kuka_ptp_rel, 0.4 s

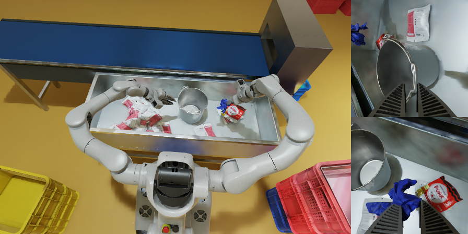R joints 100 -57 -151 -96 112 -58 6, 568 -325 283, 37 17 -92, 40 -92 0, 33. L joints -48 66 103 -104 2 -27 -38, 568 56 252, 30 -64 -71, -30 64 -71, 21. Camera -193 -10 1285, 53 3 -85, 8 -100 1

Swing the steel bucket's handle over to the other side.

R: GRIP(0.0)
L: PTP_REL {A1 0.87, A2 -0.45, A3 0.31, A4 0.22, A5 0.94, A6 0.34, A7 1.02}
L: GRIP(21.5)
